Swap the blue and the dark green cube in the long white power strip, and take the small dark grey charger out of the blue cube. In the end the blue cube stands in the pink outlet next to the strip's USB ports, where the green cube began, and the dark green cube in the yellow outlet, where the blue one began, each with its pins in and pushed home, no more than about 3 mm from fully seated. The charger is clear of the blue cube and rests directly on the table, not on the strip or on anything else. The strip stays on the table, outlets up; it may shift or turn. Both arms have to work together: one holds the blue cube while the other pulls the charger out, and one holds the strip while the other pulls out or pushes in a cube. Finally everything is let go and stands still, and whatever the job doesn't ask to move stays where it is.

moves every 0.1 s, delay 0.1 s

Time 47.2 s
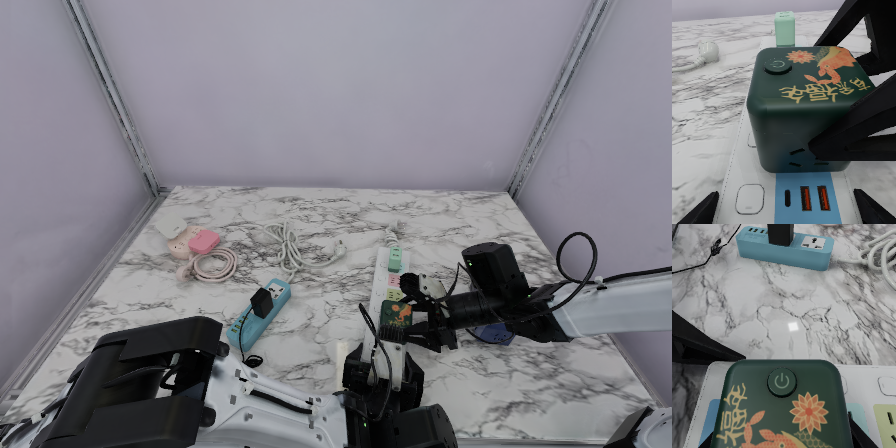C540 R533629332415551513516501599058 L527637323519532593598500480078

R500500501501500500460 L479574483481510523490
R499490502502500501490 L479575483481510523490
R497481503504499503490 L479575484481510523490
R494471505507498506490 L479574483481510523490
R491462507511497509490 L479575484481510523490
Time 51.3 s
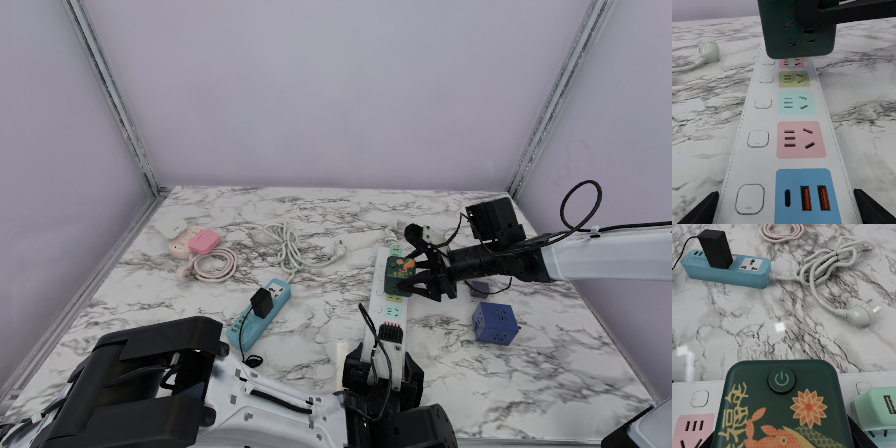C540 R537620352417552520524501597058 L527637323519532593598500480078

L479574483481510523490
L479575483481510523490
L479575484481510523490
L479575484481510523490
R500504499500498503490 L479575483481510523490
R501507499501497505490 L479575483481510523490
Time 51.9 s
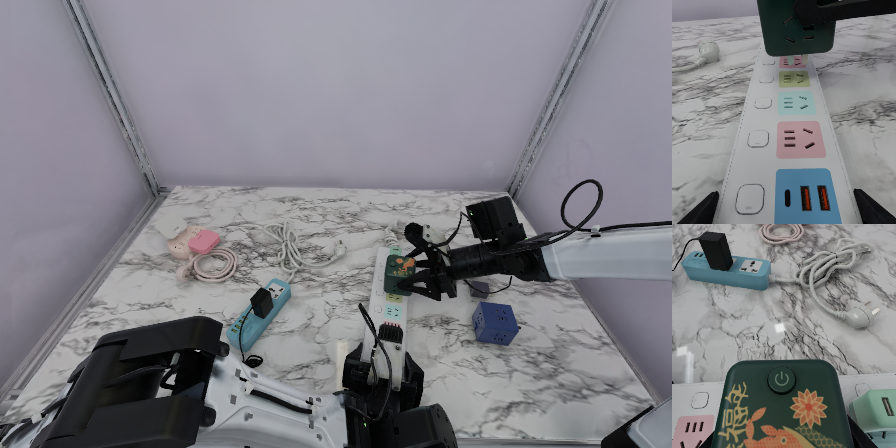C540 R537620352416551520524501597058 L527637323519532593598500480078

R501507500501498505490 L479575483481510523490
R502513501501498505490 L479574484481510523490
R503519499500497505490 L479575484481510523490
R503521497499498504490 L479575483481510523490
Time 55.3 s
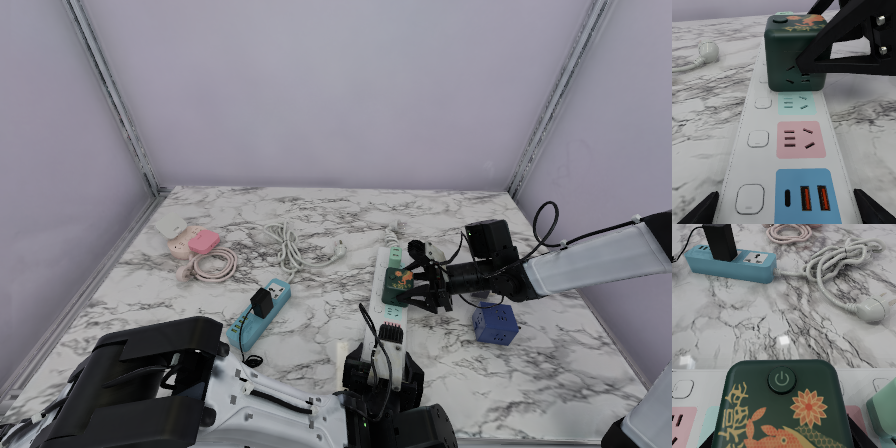C540 R537629353412543517520501598058 L527637323519532593598500480078

R545601447462513464490 L479575483481510523490
R545598448463513464490 L479575483481510523490
R534578462470510473490 L479575483481510523490
R523558475478508481490 L479575484481510523490
R515539483485506487490 L479575483481510523490
R508523491491504493490 L479575483481510523490
R509528490489504492490 L479574483481510523490
R509529490488504491490 L479575484481510523490
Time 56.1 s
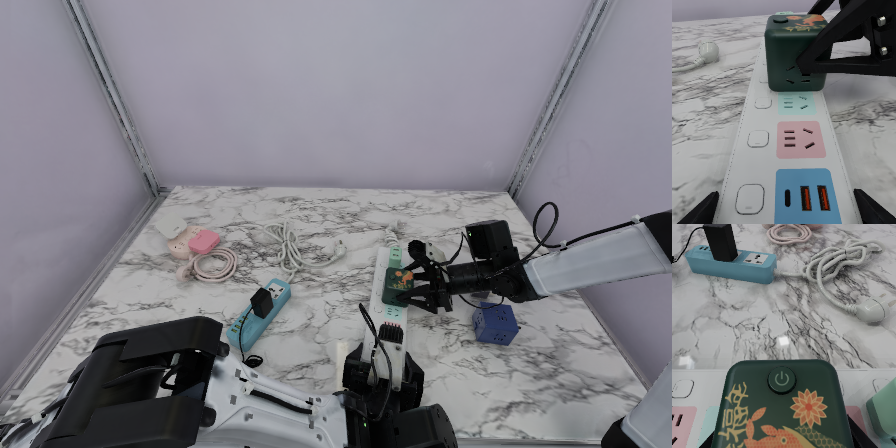C540 R537629353411543518520500598058 L527637323519532593598500480078

R509531489488504491490 L479575484481510523490
R509531489488504491490 L479575484481510523490
R509531489488504491490 L479574483481510523490
R509531489488504491490 L479575483481510523490
R509531488488504491490 L479575483481510523490
R509531488488504491490 L479575484481510523490
R506516493493503494490 L479575484481510523490
R503502499499502498490 L479575483481510523490
R503502499499502497525 L479574483481510523490
R503503498499502497525 L479575483481510523490
R503503498499502497524 L479574484481510523490
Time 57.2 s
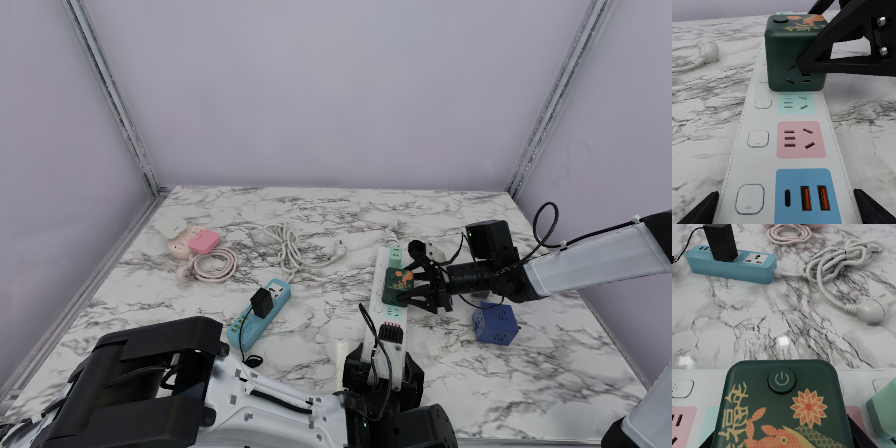C540 R537629353411543518520500598069 L527637323519532593598500480078

R503503498499502497500 L479574483481510523490
R503502499499502497500 L479575483481510523490
R503502499499502497500 L479575483481510523490
R503502500499502498500 L479575484481510523490
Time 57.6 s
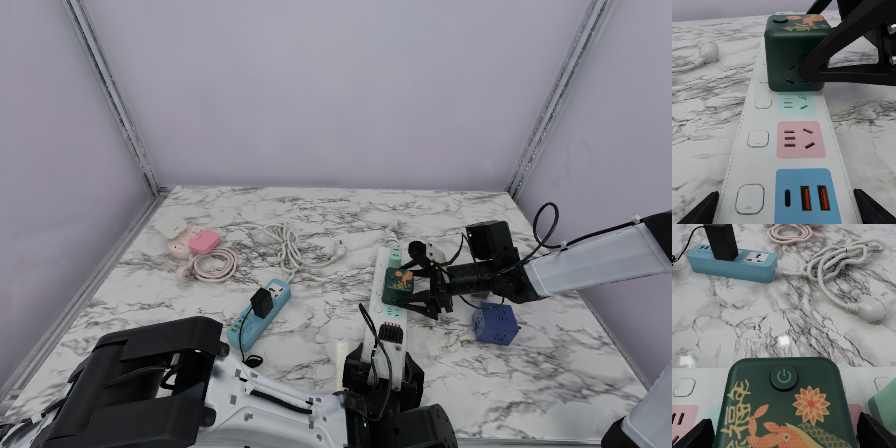C540 R537630352411543517520501598081 L527637323519532593598500480078

R521489496 L479574484481510523490
R539476492 L479574484481510523490
R543478488496501491500 L479575483481510523490
R536486483492498485500 L479575483481510523490
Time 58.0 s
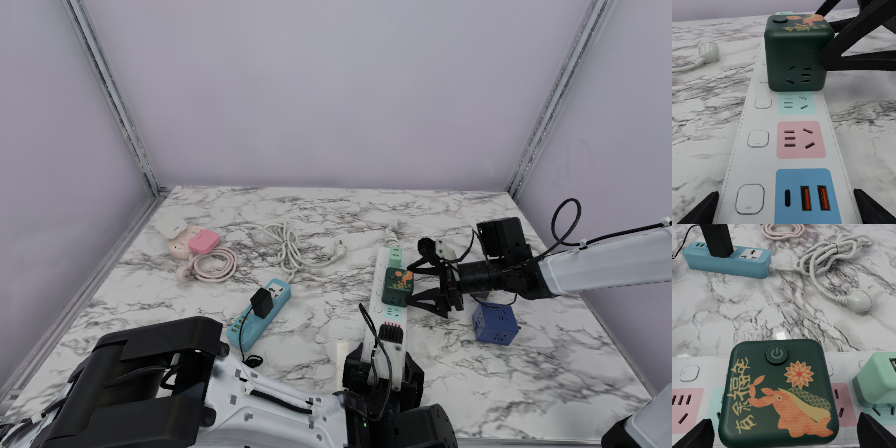C540 R544626352414545522524499597081 L527637323519532593598500480078

R523497478488495478500 L479575483481510523490
R521502480486496473500 L479574483481510523490
R526499481487498470500 L479575484481510523490
R528494482489498468500 L479575484481510523490
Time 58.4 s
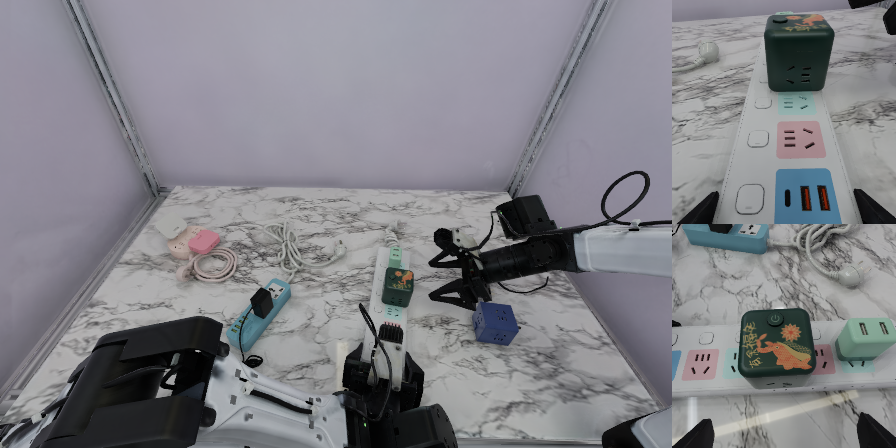C540 R554621350425564517524501597081 L527637323519532593598500480078

R529493482490498468500 L479575484481510523490
R530493482490498467500 L479575483481510523490
R531495481490499467500 L479575483481510523490
R531495482490499467500 L479575483481510523490
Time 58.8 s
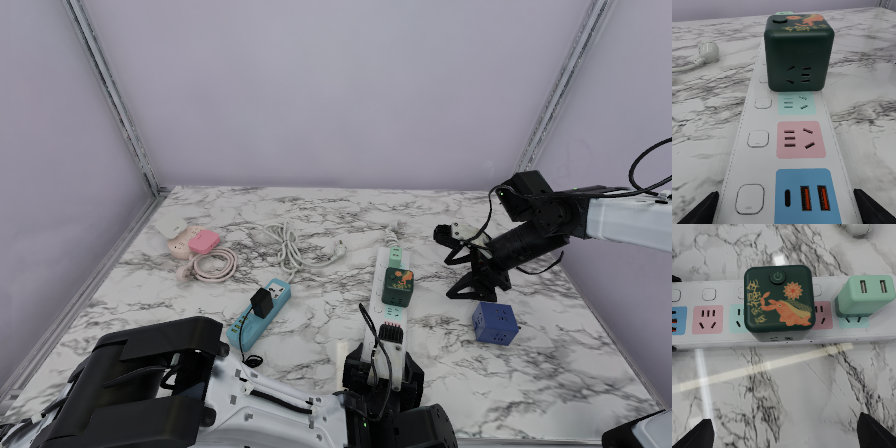C540 R561616347446583513523500597081 L527637323519532593598500480078

R530497483491499468500 L479575483481510523490
R529499484490499469500 L479574483481510523490
R528503486490500469500 L479575484481510523490
R527505487490500469500 L479574484481510523490
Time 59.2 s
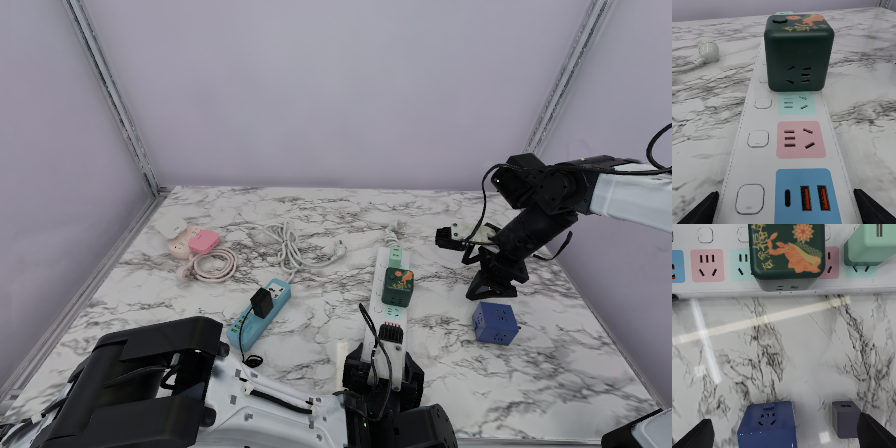C540 R568613344470595508522499597081 L527637323519532593598500480078

R526505488491501470500 L479574484481510523490
R526503489491502470500 L479575483481510523490
R525504490492503470500 L479575483481510523490
R523504491492503470500 L479575483481510523490
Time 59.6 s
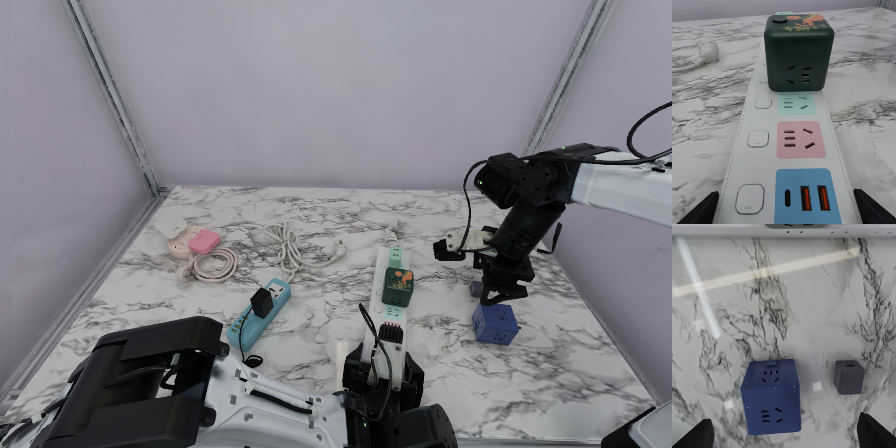C540 R573614341492600503520499598081 L527637323519532593598500480078

R521506492492503469500 L479575483481510523490
R520506493493504469500 L479574484481510523490
R518508494493504469500 L479575484481510523490
R517508494494504470500 L479575484481510523490
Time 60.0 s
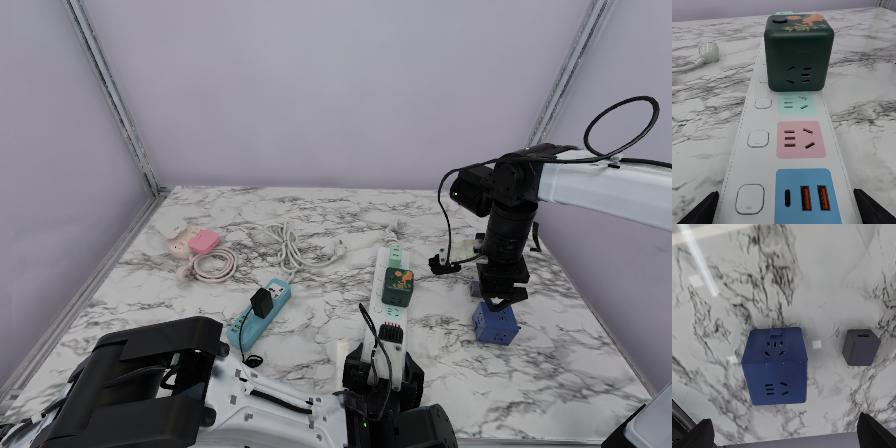C540 R577616339517599497520500598081 L527637323519532593598500480078

R514504496495503476500 L479575483481510523490
R511503498497502481500 L479574483481510523490
R508502499497501484500 L479575483481510523490
R506503499497501485500 L479574483481510523490
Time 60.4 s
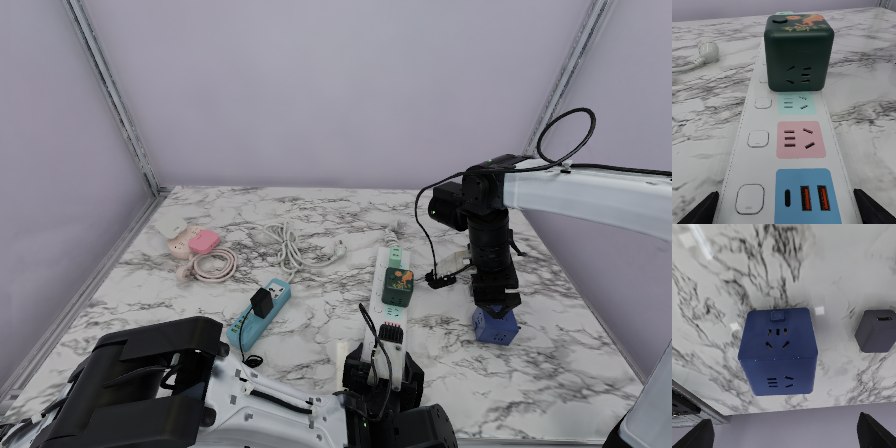C540 R580619338536593493521500598081 L527637323519532593598500480078

R503505499496500485500 L479575483481510523490
R503505499496500486500 L479575484481510523490
R504501499497500489500 L479575484481510523490
R505498499498501492500 L479575484481510523490
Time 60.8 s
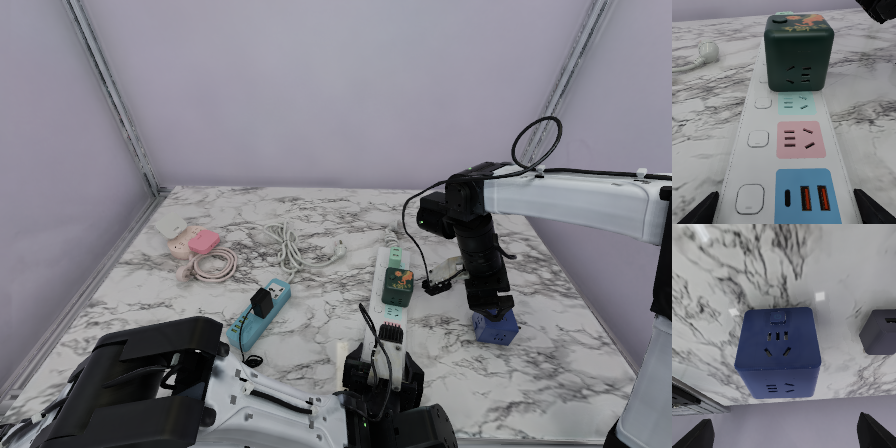C540 R579621338543590491520501598081 L527637323519532593598500480078

R505496499498501493500 L479575483481510523490
R505496499498501494500 L479574483481510523490
R504496499499500494500 L479575483481510523490
R504498499498500494500 L479575483481510523490
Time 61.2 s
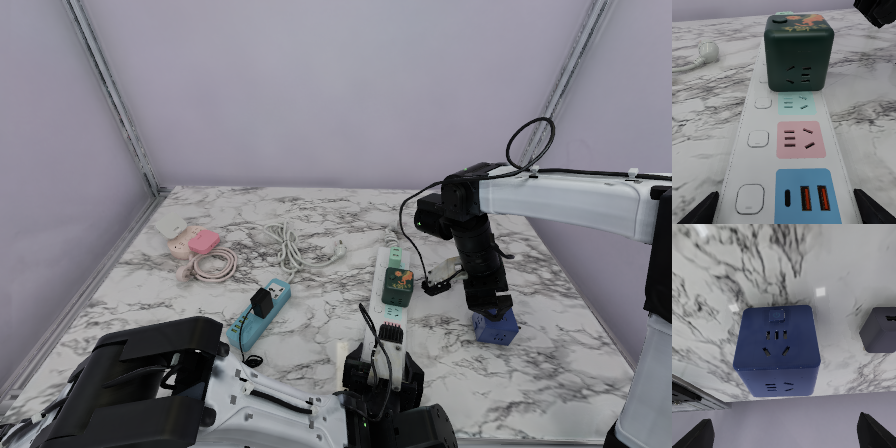C540 R579621339545589490521500598081 L527637323519532593598500480078

R503499498498500496500 L479574483481510523490
R502499499 L479575483481510523490
L479575484481510523490
L479575484481510523490
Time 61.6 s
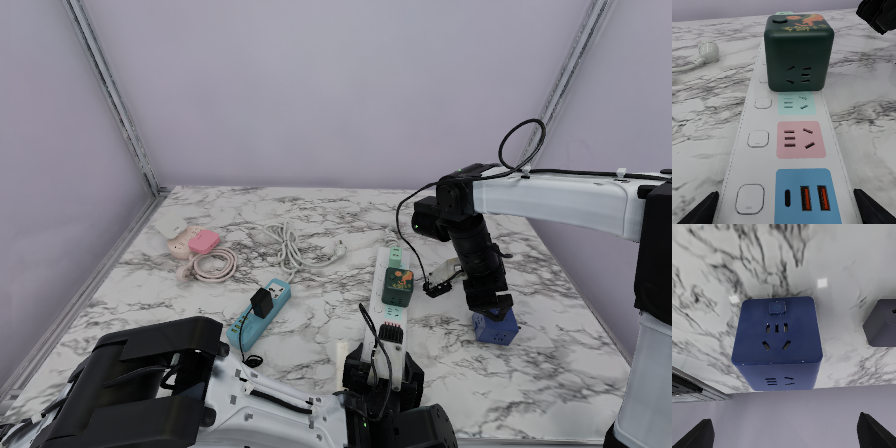C540 R580621338549587489521501598081 L527637323519532593598500480078

L479574484481510523490
L479575483481510523490
R501512503502497501500 L479575483481510523490
R503523505504494502500 L479575483481510523490
R507533502503493502500 L479575484481510523490
R509537500503493502500 L479574484481510523490
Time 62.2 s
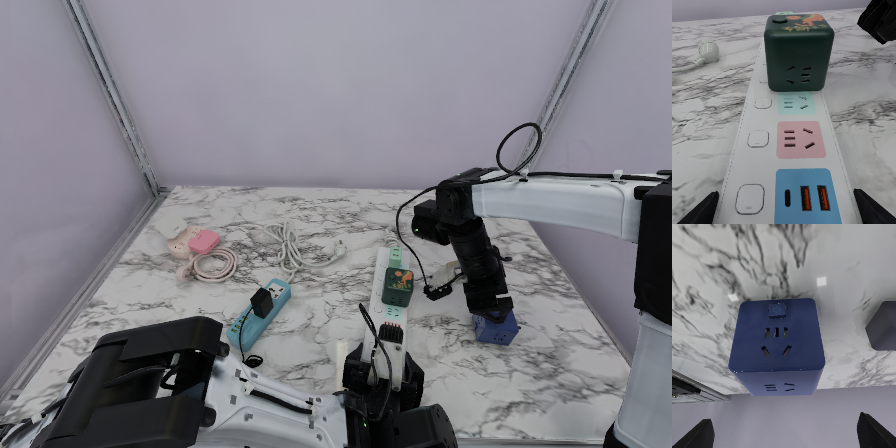C540 R581624338550586489520501598081 L527637323519532593598500480078

R508532501503495503500 L479574483481510523490
R508527501503496503500 L479575483481510523490
R505517503503497503500 L479575483481510523490
R504510504503498503500 L479575484481510523490
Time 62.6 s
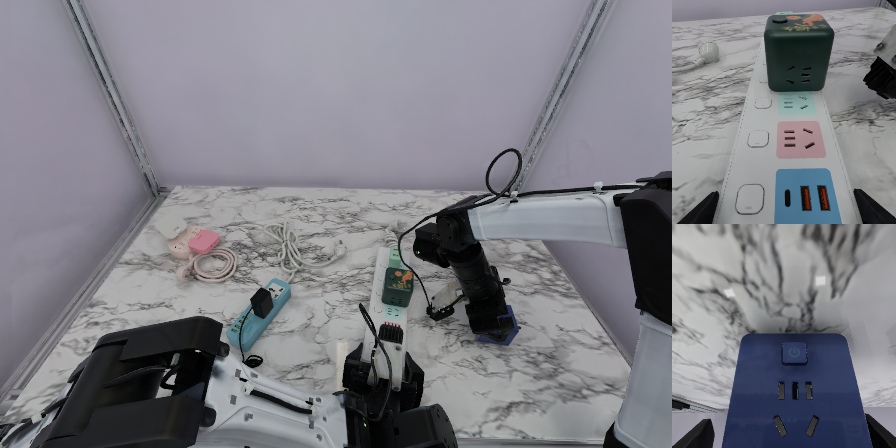C540 R584634335551585490516503599081 L527637323519532593598500480078

R502504505503498503500 L479575484481510523490
R502502504502499502500 L479575483481510523490
R503502502 L479575483481510523490
R503501501 L479575483481510523490
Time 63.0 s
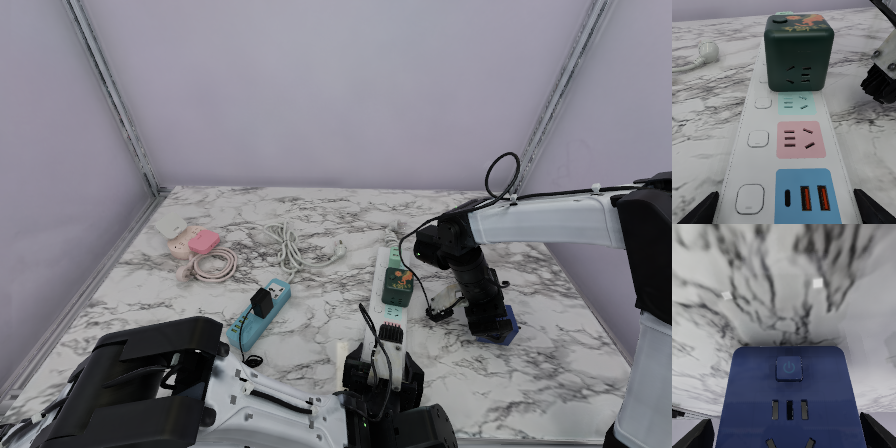C540 R584635336551586491515501599081 L527637323519532593598500480078

R503501501501499502460 L479575484481510523490
R502500501501499501460 L479575483481510523490
R500500501501499501460 L479575483481510523490
R499500500500499500460 L479575483481510523490
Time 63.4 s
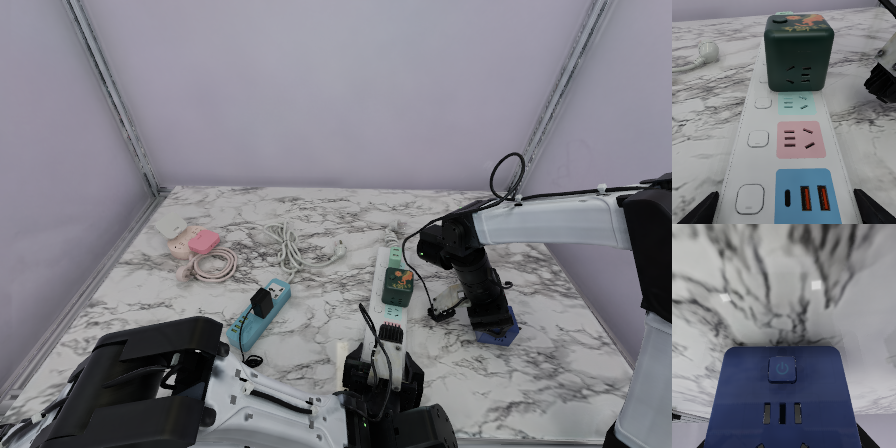C540 R585635336550586492515501599059 L527637323519532593598500480078

R499500500500500500460 L479574484481510523490
R499500500500500500460 L479575484481510523490
R496482497499500509490 L479575483481510523490
R492464494499500517490 L479574483481510523490
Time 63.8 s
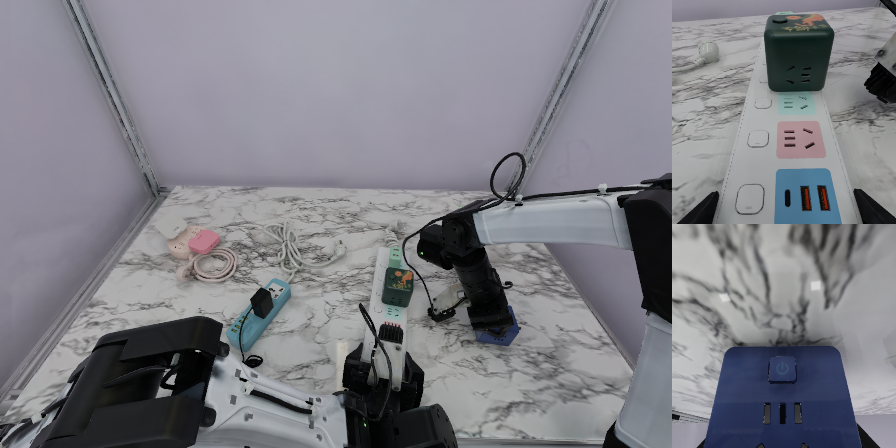C540 R585635336549587492514501599059 L527637323519532593598500480078

R485450494501501525490 L479575483481510523490
R480442494501501528490 L479575484481510523490
R473447494501500529490 L479574484481510523490
R469455493500500530490 L479575484481510523490
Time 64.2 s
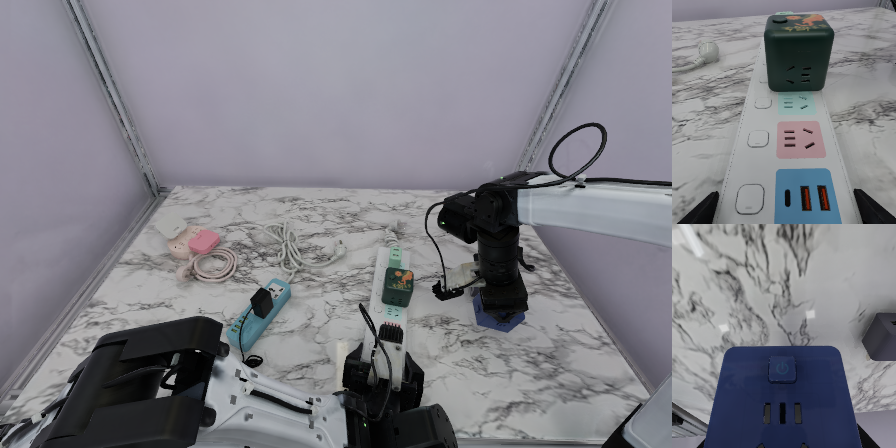C540 R582621337530595498515497599059 L527637323519532593598500480078

R465464493500500530490 L479575483481510523490
R460467495501500531490 L479575483481510523490
R455470498503500532490 L479575483481510523490
R451473500504500533490 L479574483481510523490
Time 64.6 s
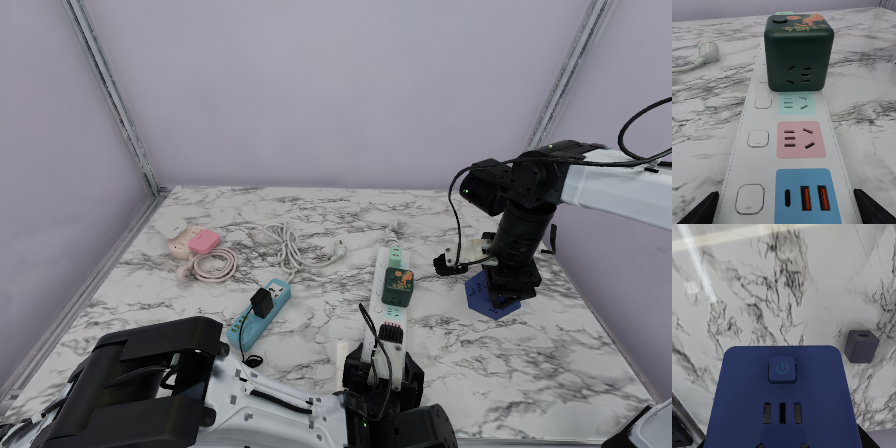C540 R574610336503600502516498599059 L527637323519532593598500480078

R447476503506500535490 L479575483481510523490
R444479506507501536490 L479574484481510523490
R442485506507501537490 L479575484481510523490
R441490505506501537490 L479574484481510523490
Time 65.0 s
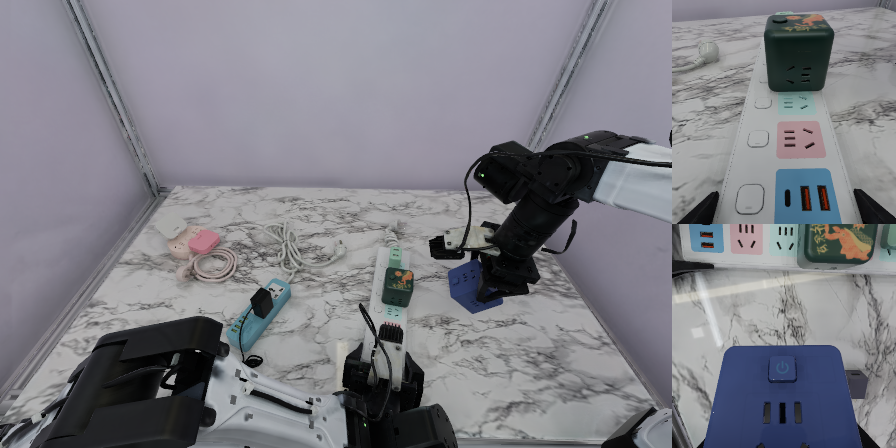C540 R563605335477597508517496599059 L527637323519532593598500480078

R440493505506500537490 L479575483481510523490
R438492507507500538490 L479575483481510523490
R439491508508499540490 L479575483481510523490
R440490509509499541490 L479575483481510523490
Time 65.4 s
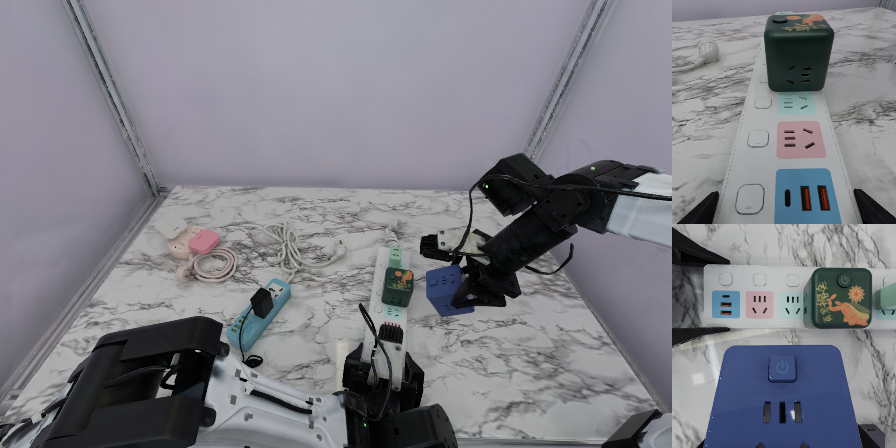C540 R553609334453588512520497598059 L527637323519532593598500480078

R443490509510498541490 L479574484481510523490
R445488509512497542490 L479575484481510523490
R453490507510496537490 L479575484481510523490
R462490506508496531490 L479575483481510523490
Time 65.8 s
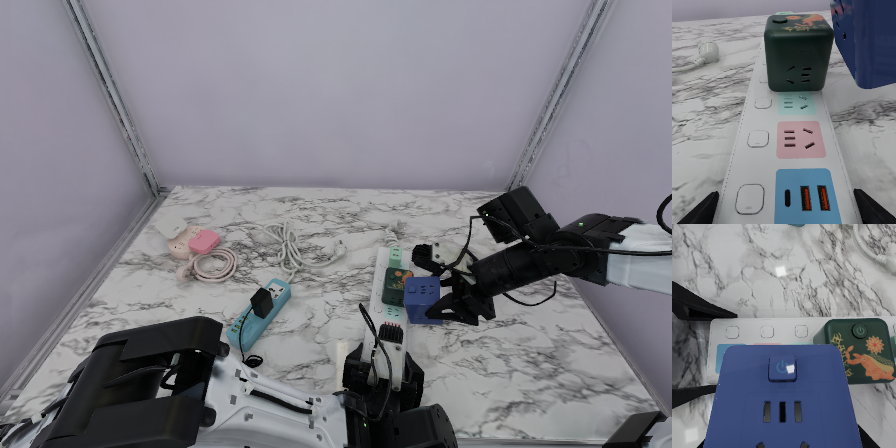C540 R545615333435574517522497597059 L527637323519532593598500480078

R468487505506496526490 L479574483481510523490
R473486504505496522490 L479574483481510523490
R476488502504495519490 L479575484481510523490
R479489500503495517490 L479575484481510523490
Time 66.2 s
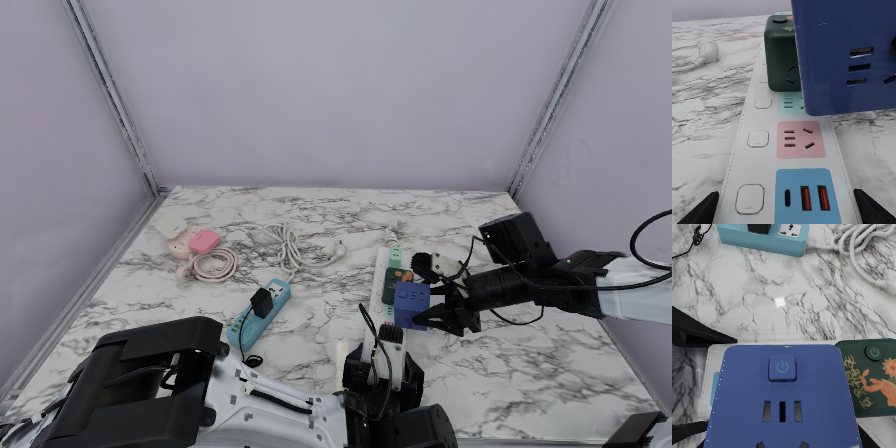C540 R540619333424562520524498597059 L527637323519532593598500480078

R480490500502495515490 L479575483481510523490
R482492499501495514490 L479574483481510523490
R483493499501495513490 L479574483481510523490
R484494498501495513490 L479574484481510523490
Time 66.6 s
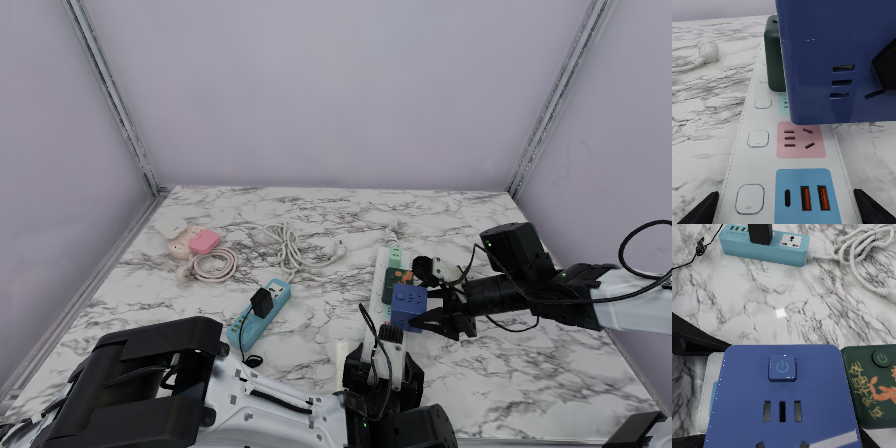C540 R539621333421558521524498597059 L527637323519532593598500480078

R484492498501495511490 L479574484481510523490
R485489499501495510490 L479575483481510523490
R485486500502495510490 L479575483481510523490
R485486499501495509490 L479575483481510523490
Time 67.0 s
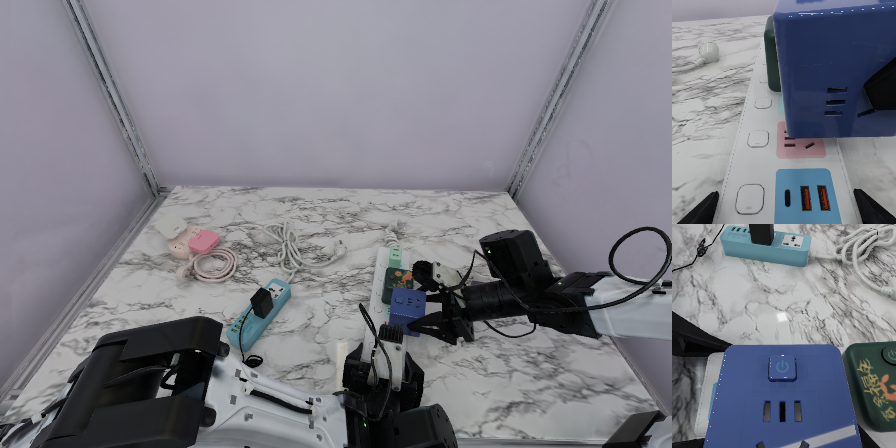C540 R539622333420556521524499597059 L527637323519532593598500480078

R486487499501495509490 L479574484481510523490
R487488498500495508490 L479575483481510523490
R488488498501495508490 L479575483481510523490
R490489499501496506490 L479575483481510523490
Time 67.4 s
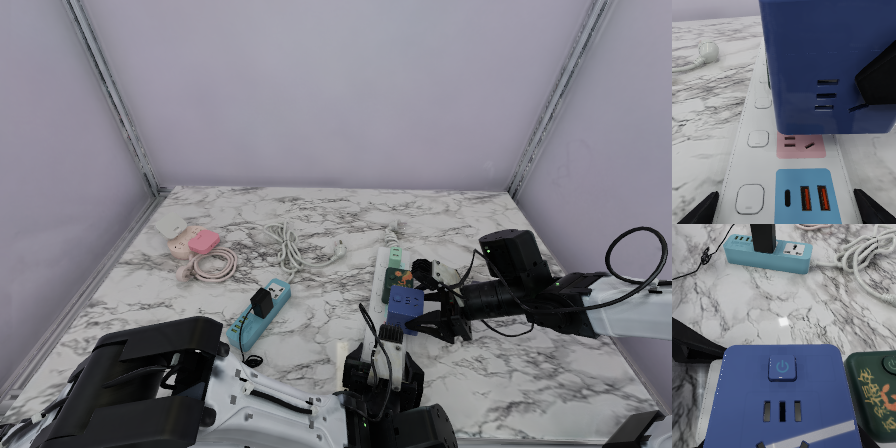C540 R537621332417553519523501597059 L527637323519532593598500480078

R493491500502497505490 L479574484481510523490
R496494501502499502490 L479574484481510523490
R498497502 L479574483481510523490
R500499502 L479575483481510523490
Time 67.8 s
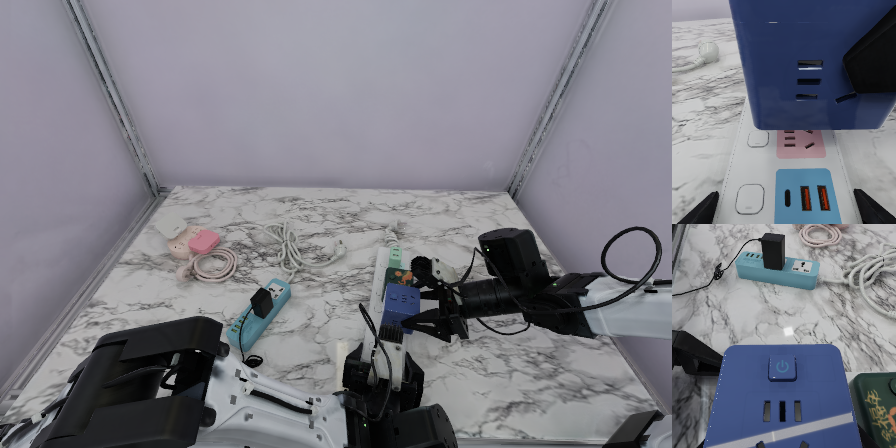C540 R535619332414549517520500598059 L527637323519532593598500480078

R501499502 L479575483481510523490
R501500502 L479575484481510523490
R501500502 L479575483481510523490
R501500502 L479574483481510523490
R501500502 L479575483481510523490
R501500502 L479575484481510523490
R501500502 L479575484481510523490
R501500502 L479575483481510523490
L479575483481510523490
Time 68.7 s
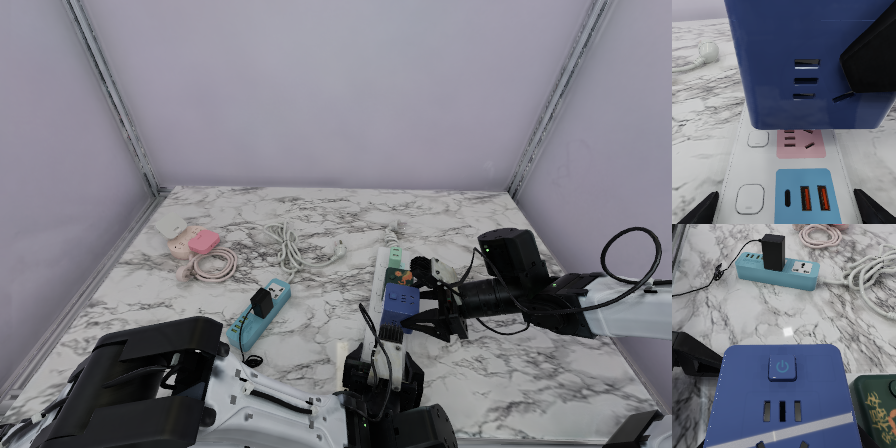C540 R535619332415549518520500598059 L527637323519532593598500480078

L479575483481510523490
L479574484481510523490
L479574484481510523490
L479575484481510523490
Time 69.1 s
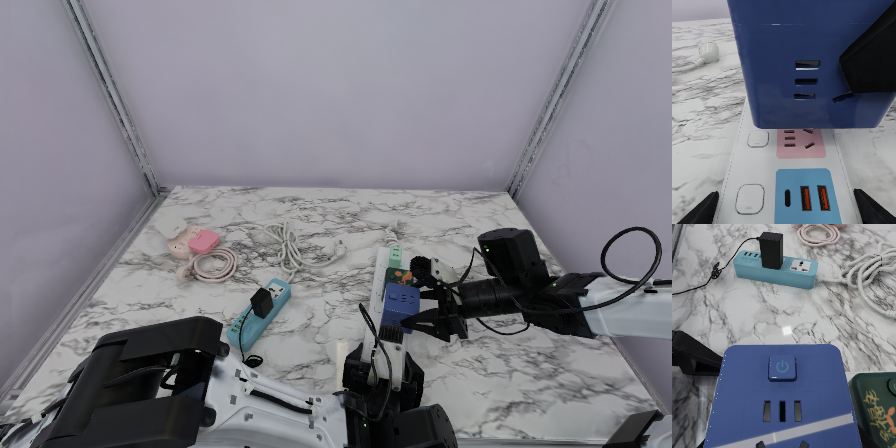C540 R535619332415549518521500598059 L527637323519532593598500480078

R500502500 L479575483481510523490
R500506499 L479574483481510523490
R500508499499499500490 L479575483481510523490
R499511498 L479575483481510523490
R499514498 L479575483481510523490
R499514498 L479574484481510523490
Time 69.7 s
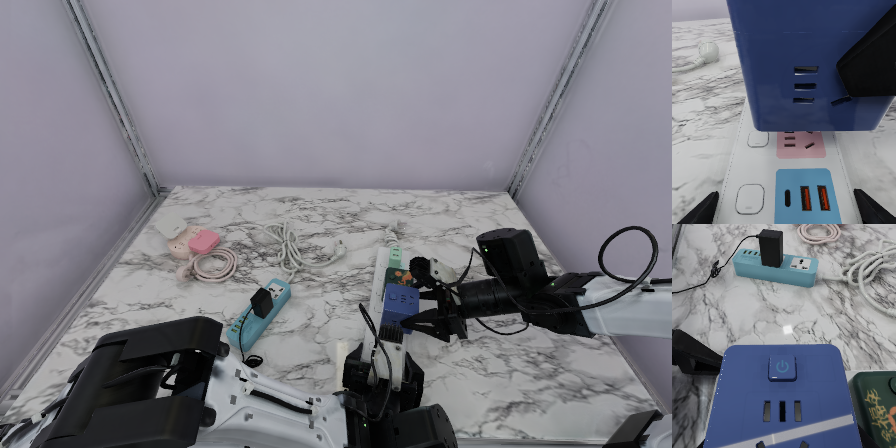C540 R535620333415550518521501598059 L527637323519532593598500480078

R499512497 L479575484481510523490
R500511495 L479575484481510523490
R501511494 L479575483481510523490
R501511494 L479575483481510523490
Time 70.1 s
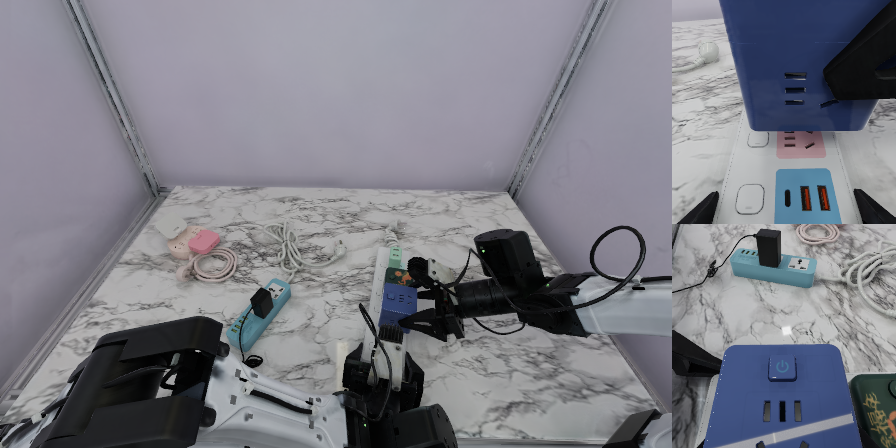C540 R534621333415549518520500598059 L527637323519532593598500480078

R502511494 L479575483481510523490
R502511494 L479574483481510523490
R502510494 L479575483481510523490
R500505496 L479575484481510523490
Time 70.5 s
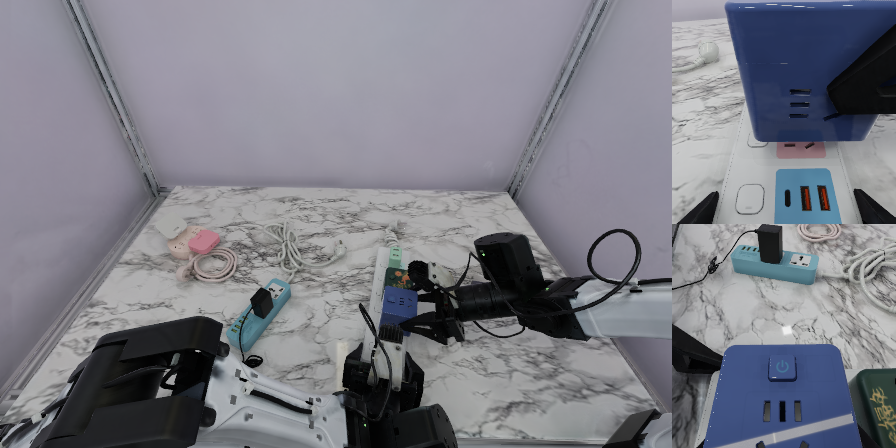C540 R535624332415550517520501598059 L527637323519532593598500480078

L479575484481510523490
R499498500 L479575484481510523490
L479574483481510523490
L479575483481510523490
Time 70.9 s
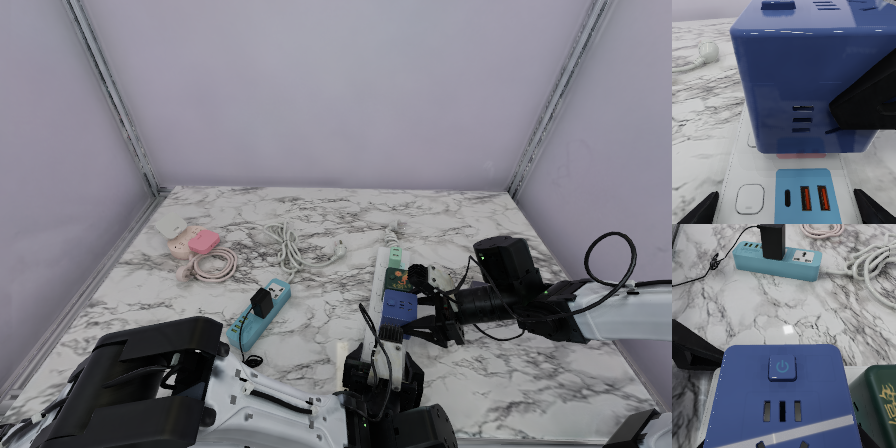C540 R535624332415550517520500598059 L527637323519532593598500480078

L479575483481510523490
R500501499 L479574484481510523490
R500501499500499502490 L479574483481510523490
R500502499 L479575483481510523490
R500503499 L479574483481510523490
R500503499 L479574484481510523490
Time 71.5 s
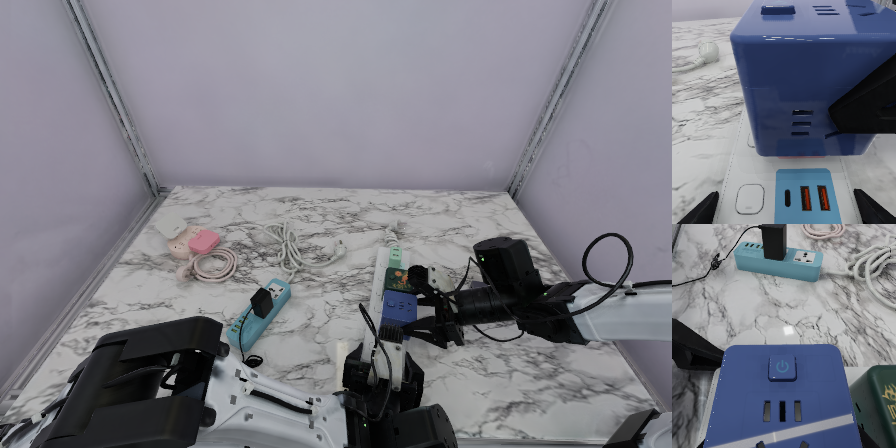C540 R535625332415549517519500598059 L527637323519532593598500480078

L479574484481510523490
R499503500 L479574483481510523490
R499505500 L479575483481510523490
R499508500 L479574483481510523490
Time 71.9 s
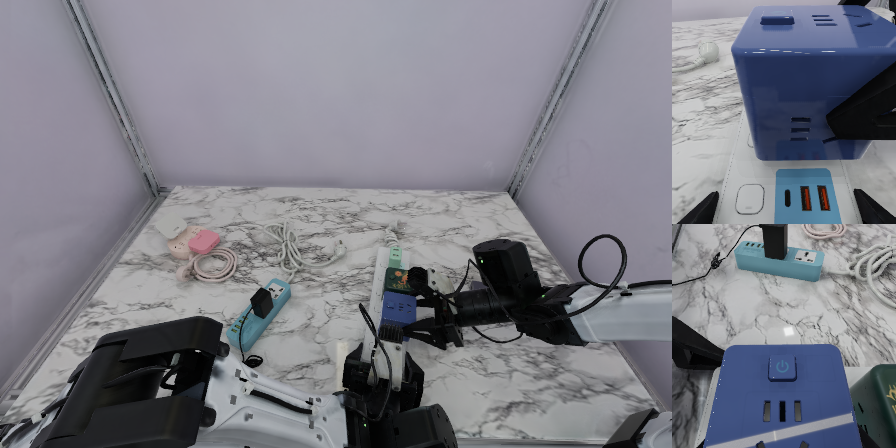C540 R534625332414549517519500598059 L527637323519532593598500480078

R499510500 L479575484481510523490
R507528493493502494490 L479575484481510523490
R515545486487504488490 L479575484481510523490
R523554479482506483490 L479574483481510523490
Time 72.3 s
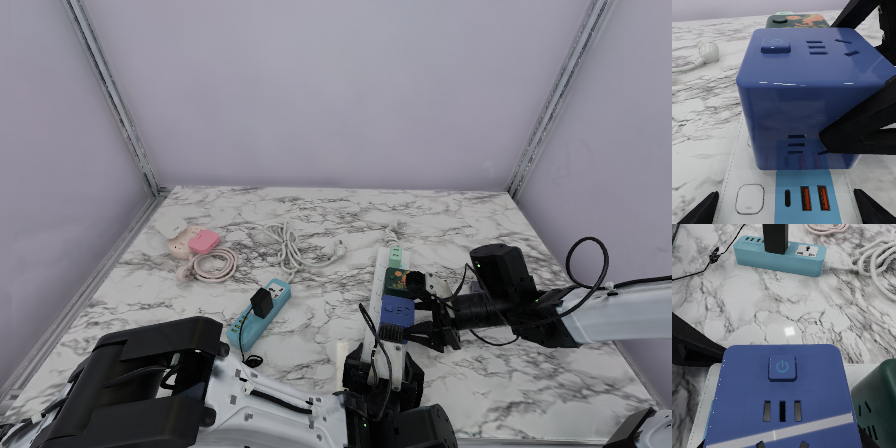C540 R534628332414548516519500598059 L527637323519532593598500480078

R532566472477508477490 L479575483481510523490
R540576464473509472490 L479575483481510523490
R548586457468510467490 L479575483481510523490
R555592451466511463490 L479575484481510523490
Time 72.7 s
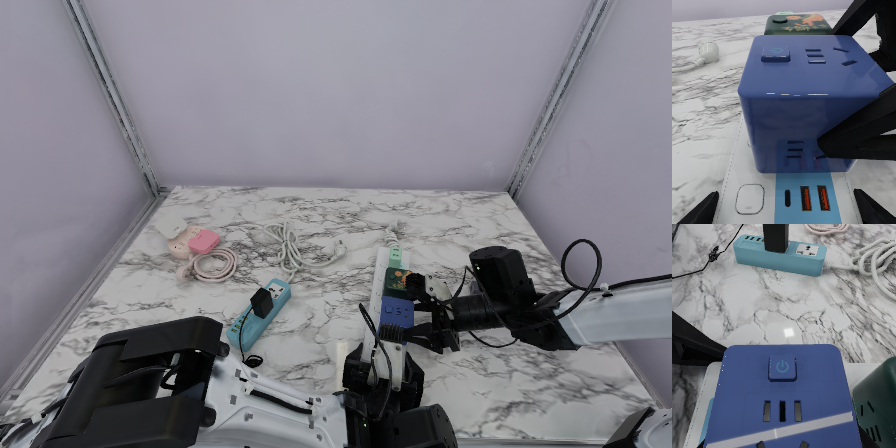C540 R534629332414548517519499598059 L527637323519532593598500480078

R563601445463512458490 L479575484481510523490
R563597445463512459490 L478575484481509523490
R562594446464512460490 L479575483481510523490
R547576459471509469490 L479575483481510523490
R532558471477507478490 L479575483481510523490
R522541481484505485490 L479574484481509523490
R512525489490503492490 L479574484481509523490
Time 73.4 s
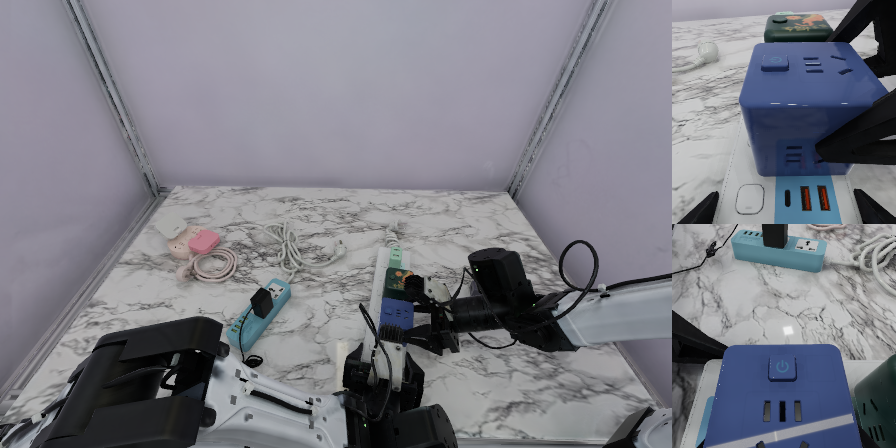C540 R534630332414549517519499598059 L528637323519532593598500480078

R513526488489503491490 L479574484481509523490
R514529488488503491490 L479575483481510523490
R514532487487504490490 L479575483481510523490
R514532487487504490490 L479575484481510523490
R514532487487504489490 L478574484481509523490
R514532488487504489490 L479575484481509523490
R514532487487504489490 L479574483481510523490
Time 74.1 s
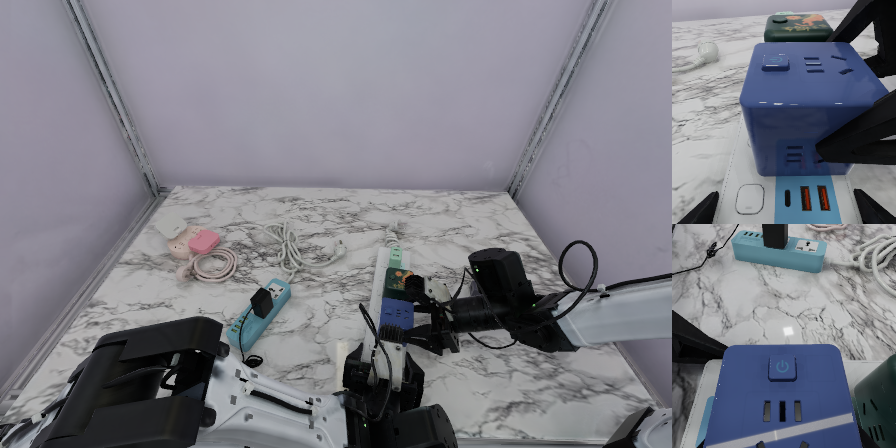C540 R534630332414548517519499598059 L528637323519532593598500480078

R515532487487504489490 L479575484481510523490
R511517494493504494490 L484554488485507518490
R507503501498503498490 L489533491489505512490
R507503501498503498490 L495513495494503507490
R507504500497503498490 L500494499498500502490
R506504499497503497515 L500495499498500503514
R506504500497503497515 L500495499497501503512
R506504500497503497514 L500496498497501503511
R506504500497503497500 L503492499
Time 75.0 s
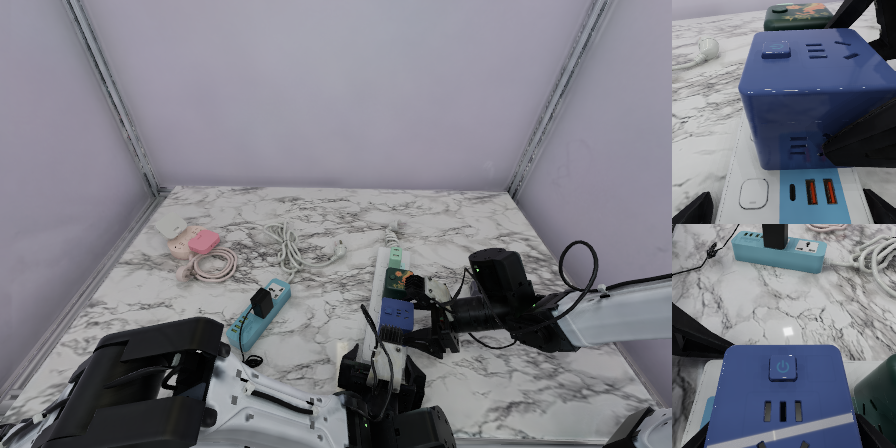C540 R534630332414548517519499598073 L526640322518535592598505479089

R506504500498503498500 L504487499499500497500
R505504501498503498500 L504486500499500497500
R504504501498502498500 L504486500500500497500
R502503501 L504486500500500497500
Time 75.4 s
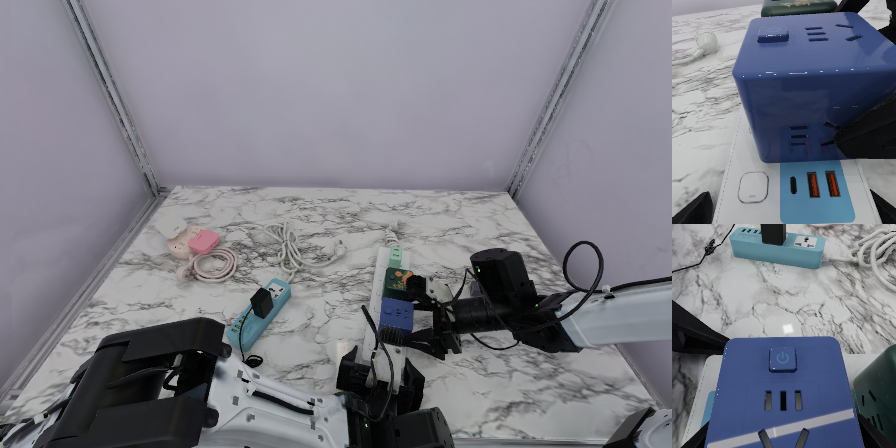C540 R535630331415550518520500598073 L526640322518536592598505479089

L505486500500500497500
R518485497 L502471486500500496500
R536470494 L499455473500500496500
R544455492502498502500 L494445471501499495500
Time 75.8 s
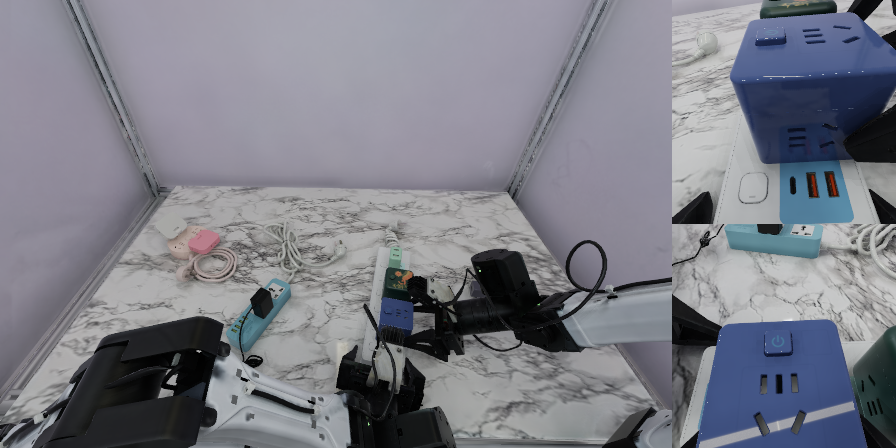C540 R540628332417552521525502597073 L526638321517538591598506479089

R541450485502494502500 L492439472502500495500
R533453481499490501500 L488443480504498495500
R529454479497488501500 L483450487505497497500
R518469479496488502500 L486466494505497499500
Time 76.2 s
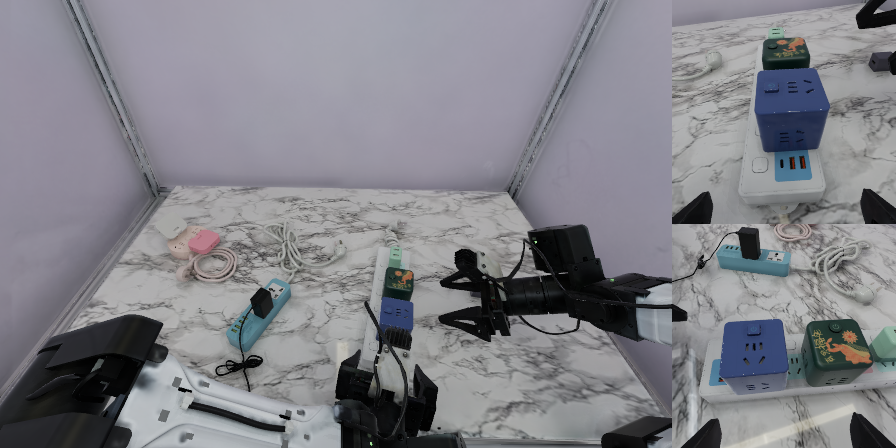C540 R554611334417549526528497596073 L525622312521538590597501477089

R507485479496489502500 L490477498505497499500
R497497480496490502500 L495485499504498499500
R494498485498491503500 L497489500504498498500
R494495491500493503500 L499488500504498498500
